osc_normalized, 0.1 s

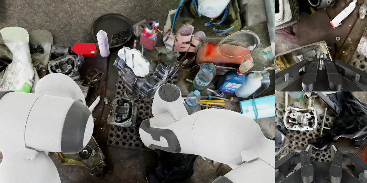R 338 -103 207, -1 -1 -100, -99 -14 1, 48. L 348 278 107, -1 1 -100, 23 -97 -1, 7. Camera 60 8 1182, 40 -1 -92, 2 -100 2

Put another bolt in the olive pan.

[0.000, 0.000, 0.000, 0.000, 0.000, 0.000, -0.14, -0.040, 0.036, -0.095, 0.003, 0.001, 0.062, 0.99]
